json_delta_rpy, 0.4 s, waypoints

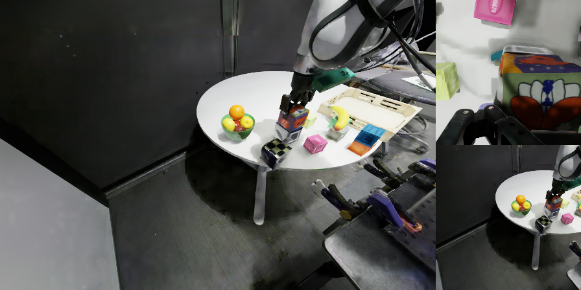R 552 53 130, 0 0 -100, -4 100 0, 75. Camera 221 511 487, 66 -25 -71, -43 -90 -8

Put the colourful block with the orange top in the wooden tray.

{"arm": {"position": {"x": -6.3, "y": -40.2, "z": 67.4}, "rotation": {"roll": 0.2, "pitch": 0.1, "yaw": 0.0}, "grip": 0.39}}
